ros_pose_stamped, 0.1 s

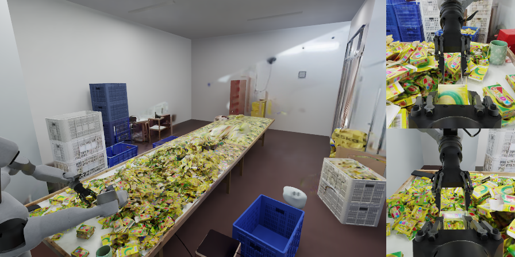R 529 131 165, -8 91 -42, 100 9 1, 35. L 528 158 152, 8 -88 -46, -100 -9 -1, 55. Camera -165 -1129 1059, 83 50 -26, 52 -86 0
right_pose: {position: {x: 0.5290, y: 0.1307, z: 0.1647}, orientation: {x: -0.567, y: -0.622, z: -0.367, w: 0.396}}
right_gripper: {position: 0.0349}
left_pose: {position: {x: 0.5277, y: 0.1575, z: 0.1518}, orientation: {x: 0.629, y: -0.579, z: 0.385, w: 0.348}}
left_gripper: {position: 0.0549}

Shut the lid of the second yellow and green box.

right_pose: {position: {x: 0.5291, y: 0.1227, z: 0.1728}, orientation: {x: -0.566, y: -0.624, z: -0.366, w: 0.395}}
right_gripper: {position: 0.0337}
left_gripper: {position: 0.0132}
